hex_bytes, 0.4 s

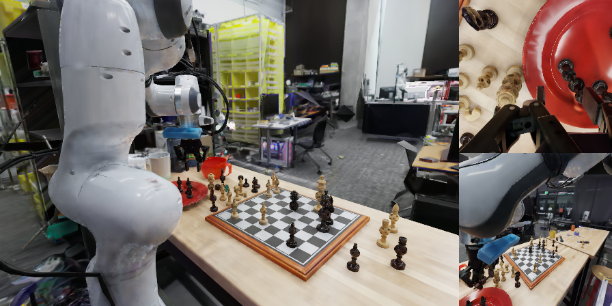R -149 304 918, 1 100 1, -96 0 27, 41. Camera 431, -1 26 97, 100 3 0

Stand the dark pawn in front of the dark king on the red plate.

AEE3117A78087F49FA811
